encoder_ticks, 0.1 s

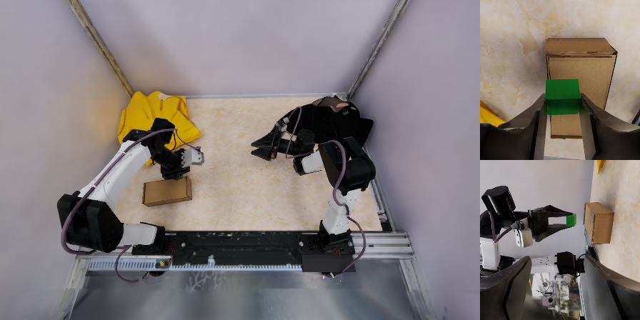R joints 14 111 41 71 -60 89, 334 -55 154, 28 96 0, -1 0 -100, 56. L joints -11 79 64 -67 16 67, 240 240 128, 7 -29 -95, -98 -18 -2, 30. Camera -111 -19 855, 49 3 -87, 0 -100 -3
2209,3316,2511,2856,1360,3065,56,1918,2951,2782,1291,2227,2811,30

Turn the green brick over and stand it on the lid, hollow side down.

2209,3316,2511,2856,1360,3067,56,1886,2961,2719,1275,2068,2795,20
